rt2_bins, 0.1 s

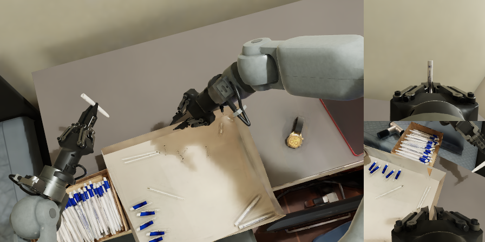R 425 -95 176, -3 62 -79, 91 35 24, 14. L 519 73 222, 76 -65 -4, -54 -67 50, 9. Camera 152 -24 1248, 25 -8 -96, -32 -95 0

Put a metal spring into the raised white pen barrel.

0 125 122 123 121 125 140 219 128 128 128 128 128 128 255
